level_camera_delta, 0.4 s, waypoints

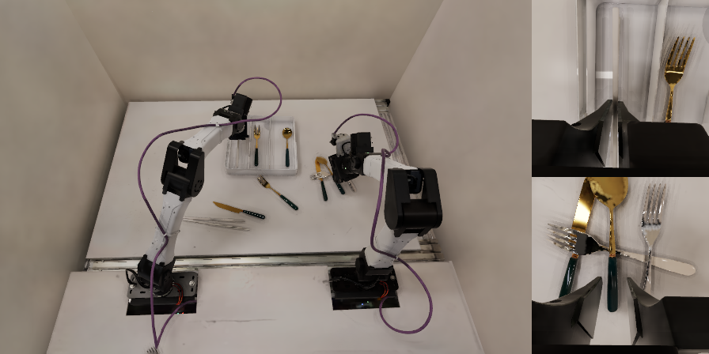R 275 914 558, -22 85 48, 91 0 41, 30. L -100 902 732, -3 80 60, 100 2 3, 5. Camera 954, 1 86 52, 100 -1 0

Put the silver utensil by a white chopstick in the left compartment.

R501520496498500500499 L513514500501505497495
